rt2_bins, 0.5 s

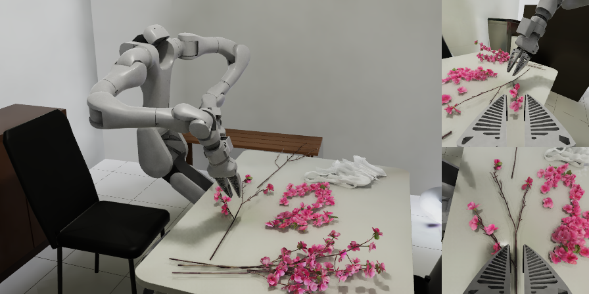R 444 -293 98, 20 39 -90, 98 -5 20, 25. L 311 -100 161, 44 -80 -40, -84 -52 11, 35. Camera 908 -1736 831, -32 88 -34, 94 34 0

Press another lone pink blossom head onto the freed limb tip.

1 128 128 128 128 128 128 200 128 128 128 128 128 128 179
